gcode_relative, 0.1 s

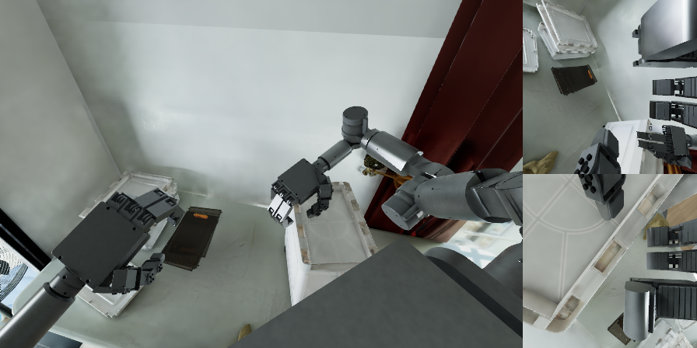R 410 -363 351, -13 -8 -99, -41 -90 12, 45, tips -61 -64 139, -69 -115 135, -46 -134 135, -6 -90 64. L 408 -1 500, 24 -39 -89, 70 -57 43, 60, tips -58 77 133, -67 142 127, -47 171 130, -11 105 32. Base. Head -30 41. Camera 46 -28 931, 66 -38 -65, -50 -87 0

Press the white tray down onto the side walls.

T1 G91 G1 X-1.8 Y-2.0 Z3.8 A-0.2 B0.1 C-0.7 S47.7
T2 G91 G1 X0.0 Y0.0 Z0.0 A0.0 B0.0 C0.0 S62.5
M100 (base) 0.1 0.0 0.1
